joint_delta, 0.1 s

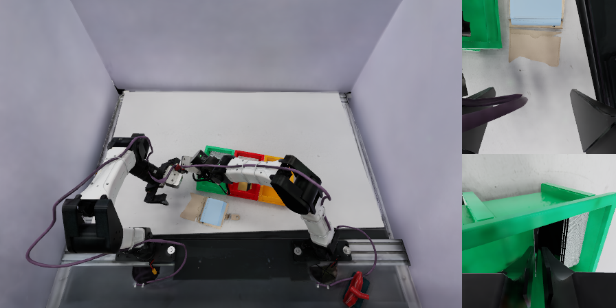R joints 59 122 85 -22 23 -31, 315 67 51, 58 21 -79, 81 -17 56, 8. L joints -1 77 57 -80 41 107, 178 217 136, -15 -65 -74, -97 23 0, 90. Camera -169 17 957, 52 -1 -86, 0 -100 1

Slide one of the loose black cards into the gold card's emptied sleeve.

R500500513489511500500 L500500500500500500499
